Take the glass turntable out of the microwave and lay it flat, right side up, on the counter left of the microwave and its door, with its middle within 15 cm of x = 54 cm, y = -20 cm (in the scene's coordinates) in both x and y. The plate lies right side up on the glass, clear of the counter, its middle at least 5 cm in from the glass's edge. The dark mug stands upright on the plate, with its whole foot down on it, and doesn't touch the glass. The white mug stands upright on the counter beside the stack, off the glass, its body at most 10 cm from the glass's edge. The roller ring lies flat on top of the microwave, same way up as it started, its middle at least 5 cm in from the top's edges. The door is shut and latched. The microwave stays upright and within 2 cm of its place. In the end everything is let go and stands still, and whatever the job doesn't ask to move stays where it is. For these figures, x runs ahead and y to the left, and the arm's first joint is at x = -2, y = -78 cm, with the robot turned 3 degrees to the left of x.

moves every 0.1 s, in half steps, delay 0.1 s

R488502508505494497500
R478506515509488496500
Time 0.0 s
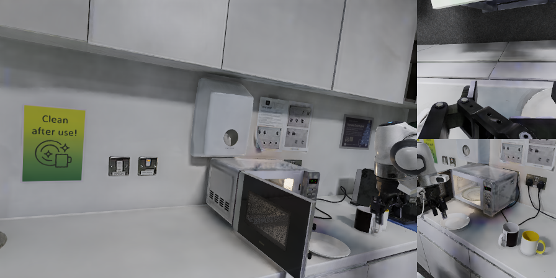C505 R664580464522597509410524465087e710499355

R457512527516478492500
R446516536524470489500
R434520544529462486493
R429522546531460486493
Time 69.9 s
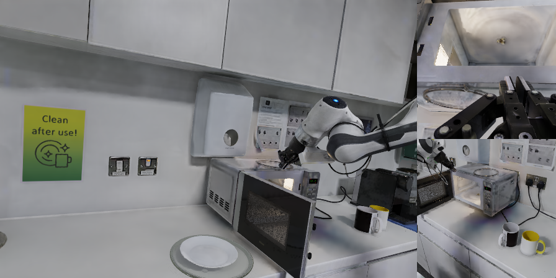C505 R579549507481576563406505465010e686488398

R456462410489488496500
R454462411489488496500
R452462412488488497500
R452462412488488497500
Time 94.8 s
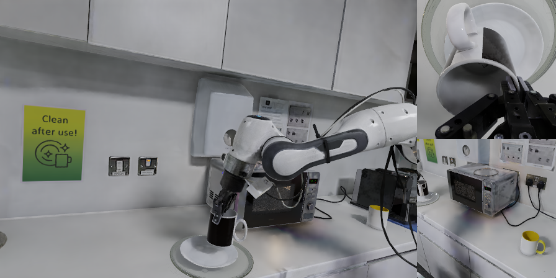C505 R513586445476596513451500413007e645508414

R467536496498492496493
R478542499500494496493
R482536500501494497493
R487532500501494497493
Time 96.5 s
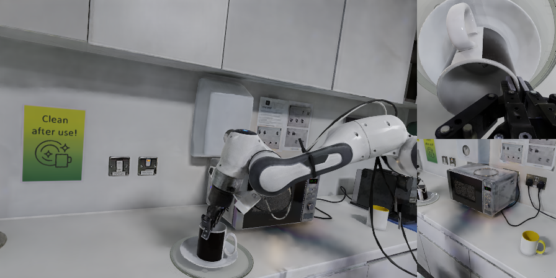C505 R507598442478597511453500412007e638515415

R497504504
R499504503
R499502503
hold
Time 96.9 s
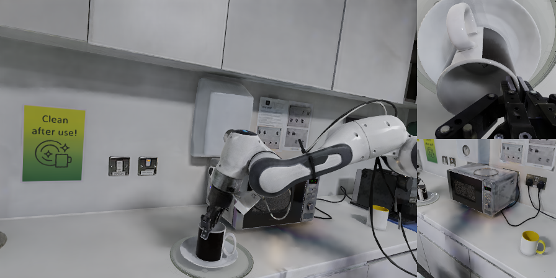C505 R506598442477597512454500411007e638515415

hold
hold
hold
hold
R500502500500500500523
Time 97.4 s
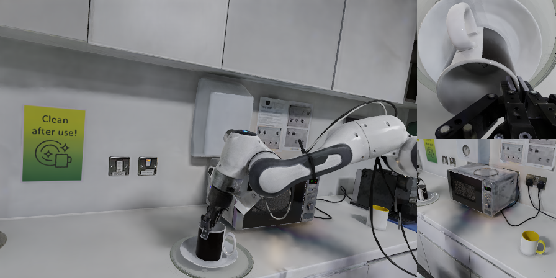C505 R506598443477597512455500411007e638515415

R500502500500500500523
R500502500500500500522
R502504499500500500514
R501504497498500501506
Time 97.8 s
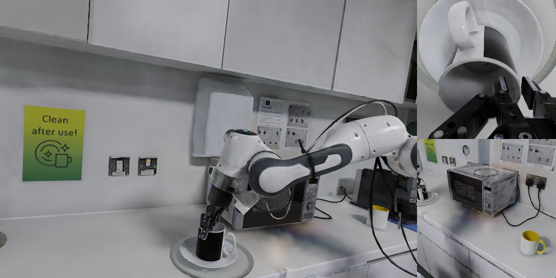C505 R506597443477597512455501411024e638515415

R501504497
R503504496
R503504496
R503502496
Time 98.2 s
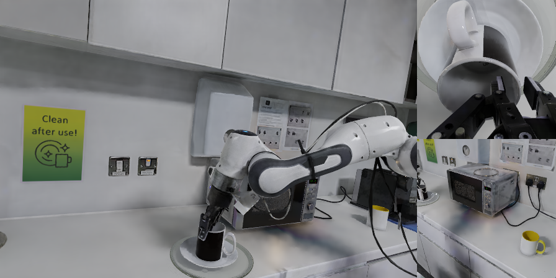C505 R506598443477597512455500411030e638516415

R503500496
R505500496
R505500496
R510478493
R514456491
R531418490499502498500
R546384490
R574398503498508496500
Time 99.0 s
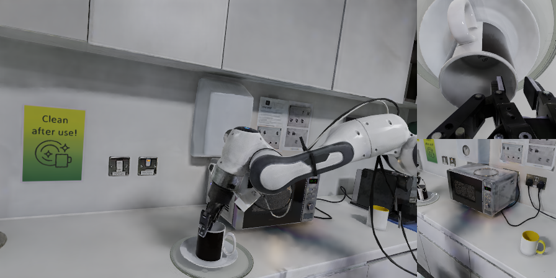C505 R506593443475596513455500411030e639514415

R594422518498510496500
R606456528497512495500
R613484538497514495500
R613496538497516495500
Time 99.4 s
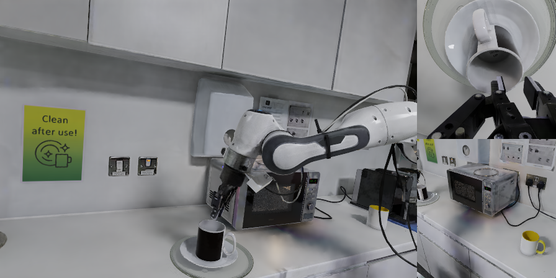C505 R514581446476596513451500413030e647506413

R609500540498516496500
R609500540499518498500
R607496541500518500500
R607494541500518500500
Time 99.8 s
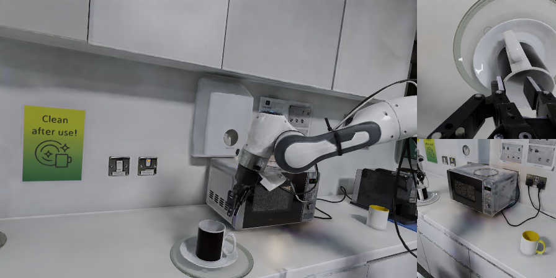C505 R526582452479597514446500416030e655501412

R606494539498518501500
R605494537498518501500
R604494538499518503500
R604494538501518502500
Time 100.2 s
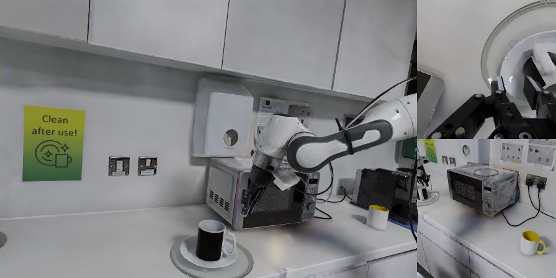C505 R539582460480597516439500421030e663496410

R603494536501518502500
R601494537501516502500
R600492535499516503500
R598492536499516503500
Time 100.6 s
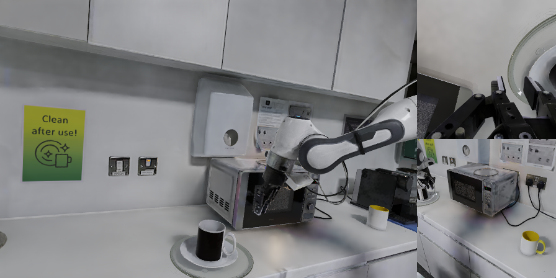C505 R554583468482597518432501427030e671492407

R598492536498516501500
R597492537500516500500
R595492538501514502500
R592492537501514502500
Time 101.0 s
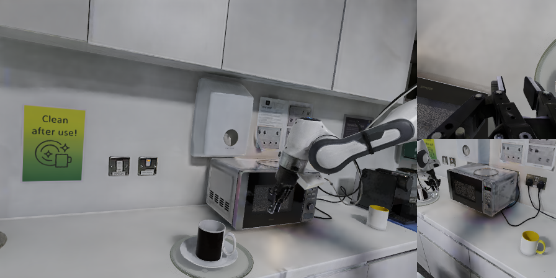C505 R567583475484597519426501433030e678490404

R592492537499514503500
R592492537499514503500
R592492537499514503500
R590492537501514502500
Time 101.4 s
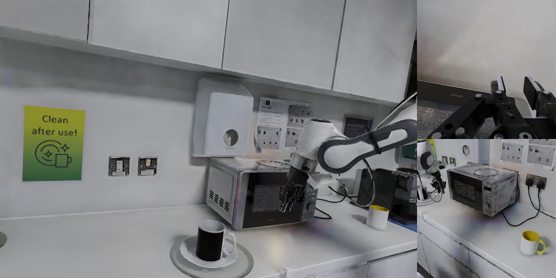C505 R580583482486597520421501439030e683489402

R590492537501514502500
R590492537501514502500
R588492538501514502500
R588492538501514502500
